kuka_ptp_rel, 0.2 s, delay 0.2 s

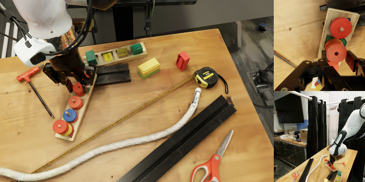R joints -13 32 5 -126 4 166 -8, 581 -75 56, 15 3 -99, 8 100 5, 36. Camera 869 92 601, -46 0 -89, 0 100 0

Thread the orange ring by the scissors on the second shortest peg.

PTP_REL {A1 0.98, A2 1.42, A3 -0.99, A4 4.25, A5 -0.23, A6 -7.44, A7 0.10}
GRIP(0.0)
